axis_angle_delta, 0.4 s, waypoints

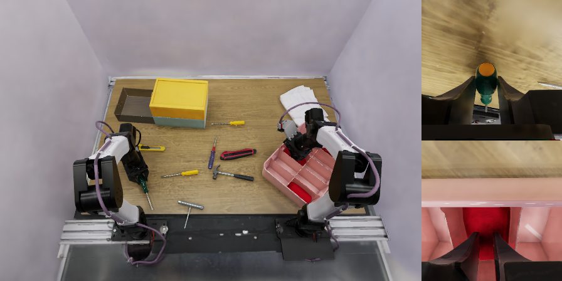R 282 -311 44, 22 24 -95, 71 -70 -2, 16. L 198 319 22, -3 1 -100, 45 -89 -2, 26. Camera -165 43 961, 50 -1 -87, -1 -100 0

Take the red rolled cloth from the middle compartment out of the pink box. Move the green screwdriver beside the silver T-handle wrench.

right position: -0.5 0.5 2.0; rotation: 0.07 -0.83 0.55 0.9; gripper: 0.0
left position: 0.0 -2.0 7.0; rotation: 0.03 -0.13 0.99 15.7; gripper: 0.0
